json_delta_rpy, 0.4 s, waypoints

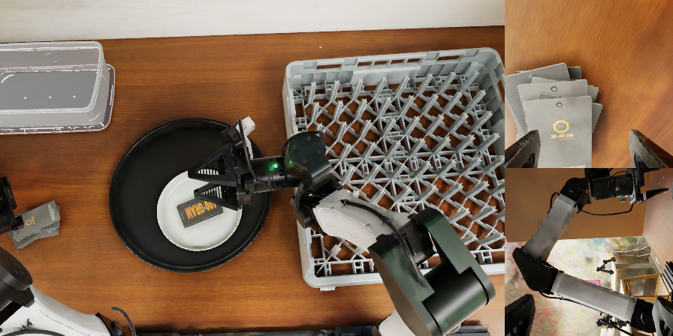R 262 89 243, -12 99 4, -8 3 -100, 78. L 277 506 56, 8 7 -99, 90 42 10, 60. Camera 23 -7 900, 37 1 -93, -3 -100 -2

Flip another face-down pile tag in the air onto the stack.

{"right": {"position": {"x": 0.9, "y": 0.2, "z": -2.2}, "rotation": {"roll": -0.1, "pitch": 0.3, "yaw": 0.1}}, "left": {"position": {"x": -11.6, "y": -11.2, "z": -27.8}, "rotation": {"roll": -4.1, "pitch": 4.0, "yaw": -0.5}}}
